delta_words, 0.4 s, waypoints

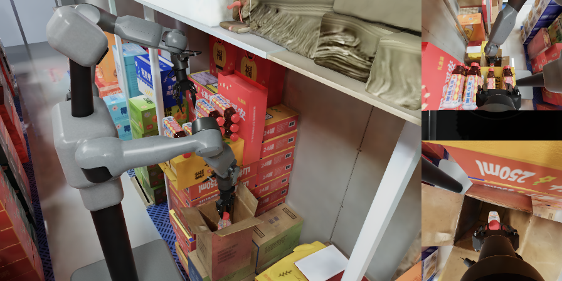R 61 1110 1023, -1 100 0, 74 0 68, 38. L -105 641 1225, 18 94 -30, -86 0 -51, 65. Camera 1428, 0 55 83, 100 0 0

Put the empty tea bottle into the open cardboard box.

R right 2 down 54 near 2 tipaway 0 close 12 L right 0 tipaway 0 open 1
